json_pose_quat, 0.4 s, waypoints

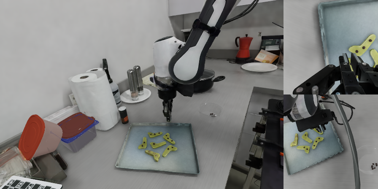R 528 137 82, -2 0 -100, -38 93 1, 13. Camera 251 594 488, 60 -66 -45, -77 -62 -13
{"arm": {"position": [0.528, 0.137, 0.082], "rotation": [0.009, 0.191, -0.981, -0.002], "gripper": 0.013}}

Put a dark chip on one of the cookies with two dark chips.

{"arm": {"position": [0.446, -0.008, 0.098], "rotation": [0.000, 0.304, -0.953, -0.002], "gripper": 0.012}}
